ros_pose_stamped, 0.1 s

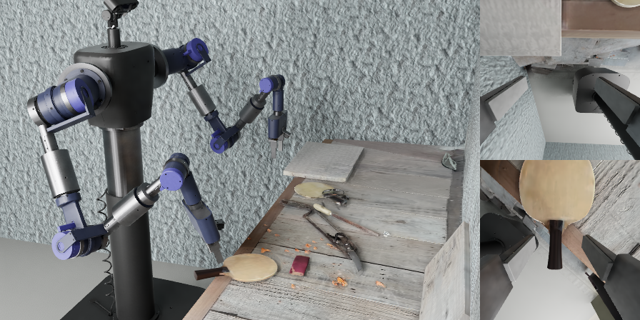R 473 -388 80, 24 21 -95, 67 -75 1, 61. L 416 472 105, 0 2 -100, -1 -100 -2, 89. Camera 1009 -1686 881, -31 89 -34, 94 33 0
right_pose: {position: {x: 0.4734, y: -0.3884, z: 0.0803}, orientation: {x: -0.922, y: -0.352, z: -0.152, w: 0.055}}
right_gripper: {position: 0.0609}
left_pose: {position: {x: 0.4162, y: 0.4725, z: 0.1054}, orientation: {x: -1.000, y: 0.007, z: -0.001, w: 0.008}}
left_gripper: {position: 0.0895}

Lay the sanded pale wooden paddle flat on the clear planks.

right_pose: {position: {x: 0.4688, y: -0.3873, z: 0.0702}, orientation: {x: -0.926, y: -0.354, z: -0.125, w: 0.049}}
right_gripper: {position: 0.0557}
